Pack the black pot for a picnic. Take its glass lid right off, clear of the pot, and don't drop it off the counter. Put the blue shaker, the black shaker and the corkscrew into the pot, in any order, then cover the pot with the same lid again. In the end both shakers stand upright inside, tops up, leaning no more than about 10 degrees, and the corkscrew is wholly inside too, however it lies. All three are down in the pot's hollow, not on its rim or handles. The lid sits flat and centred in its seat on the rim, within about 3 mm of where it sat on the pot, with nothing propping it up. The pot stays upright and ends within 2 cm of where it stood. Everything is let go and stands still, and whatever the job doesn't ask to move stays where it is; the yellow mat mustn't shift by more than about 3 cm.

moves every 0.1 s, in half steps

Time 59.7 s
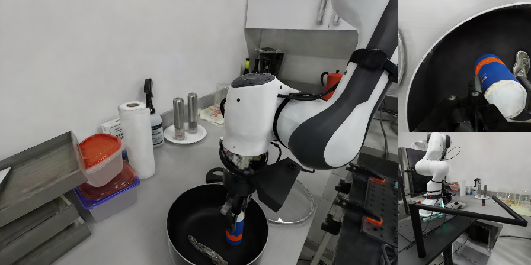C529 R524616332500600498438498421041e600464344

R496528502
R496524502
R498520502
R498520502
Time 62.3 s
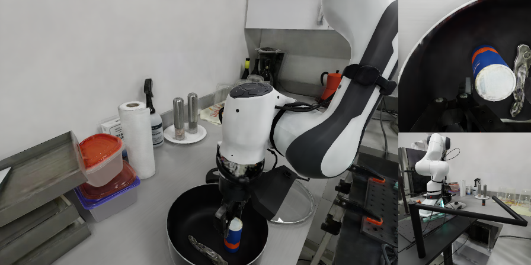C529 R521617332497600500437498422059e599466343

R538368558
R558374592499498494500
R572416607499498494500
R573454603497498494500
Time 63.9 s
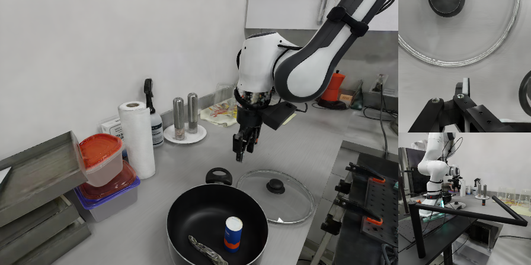C529 R539601382500600501436501423064e618454355

R538502576
R531502563
R529504567
R525504570
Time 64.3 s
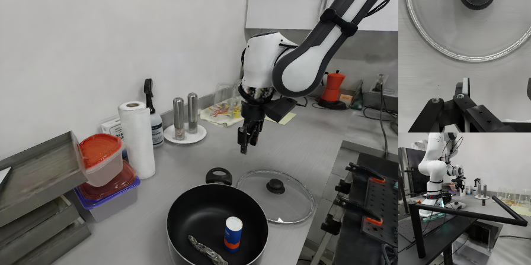C529 R544601393500600501436501423064e619455358

R524506580
R519508568
R520512572
R520516574
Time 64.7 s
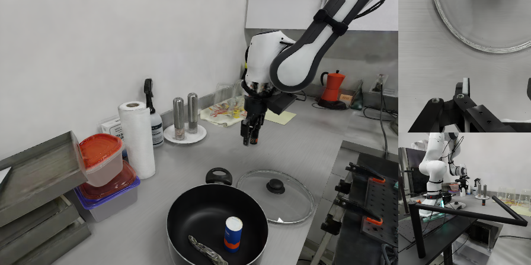C529 R548601404500600502436501423064e621455361

R523516582
R517516569
R520516572496498500505
R520516574496498500505
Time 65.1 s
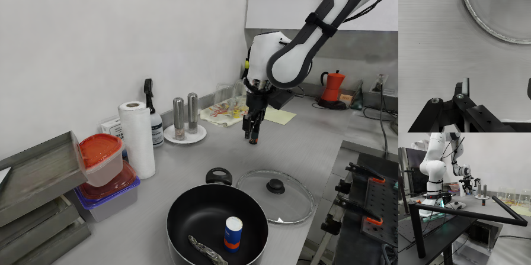C529 R552601416499600503436502423067e621457365

R523516582494496501500
R517516569494496501500
R520518572494496499500
R520518574494498499500
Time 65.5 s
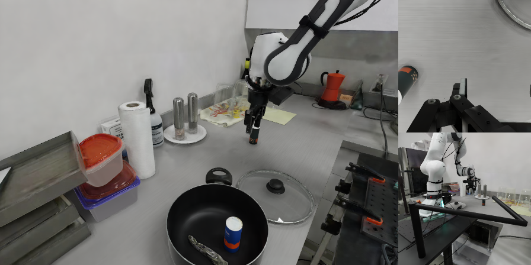C529 R556602428499600503436502423069e622459369

R523518582492498499500
R519516568492498499500
R522518572492498499500
R522518574492496499500
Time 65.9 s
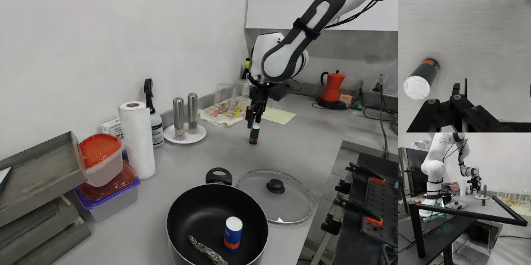C529 R560603440499600504436502423069e622461374

R522518580492496499500
R517518569492496499500
R517518567492498499500
R514520561492498499500
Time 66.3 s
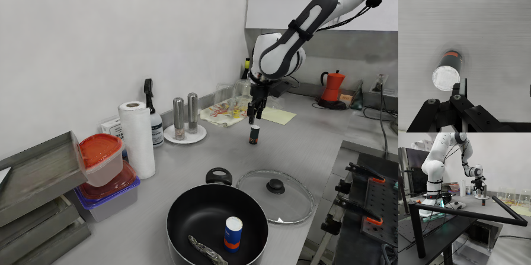C529 R563603451500600504436502423069e622464379

R514518557492498501500
R511518551492496501500
R511516543492496501500
R507516531492496501500
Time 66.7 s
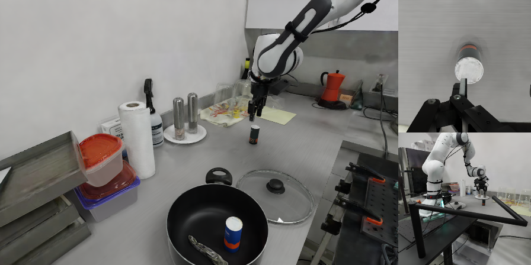C529 R566604459500600504436503423069e622467382

R504514524492498501500
R504514518492498501500
R504514516492498501500
R504514516492498501500
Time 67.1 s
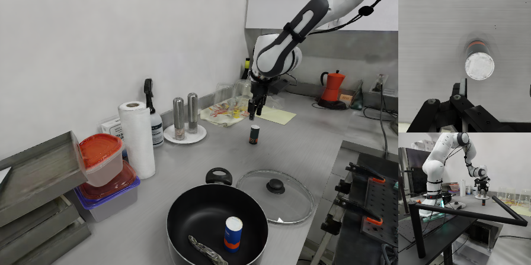C529 R567604463499600504436503423069e622469384

R504514516492498501500
R505514514492496501500
R503514508492496501500
R502512502492498501500
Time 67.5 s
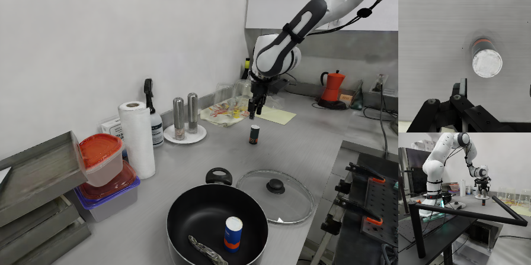C529 R567605465500600504436503423069e622470385

R500512498492498501500
R500512496492498501500
R500512496492498501500
R500512496492498501500
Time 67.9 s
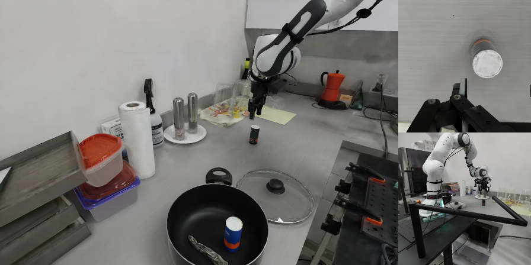C529 R567605465500600503437502423069e622470386

R500510498494498501500
R500506500
hold
hold
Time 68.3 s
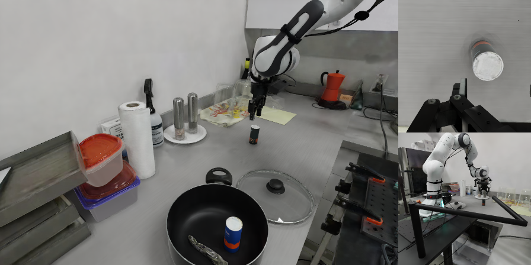C529 R568606465500600501437500422069e622471386

hold
R498498496
R498498496
R498498496
hold
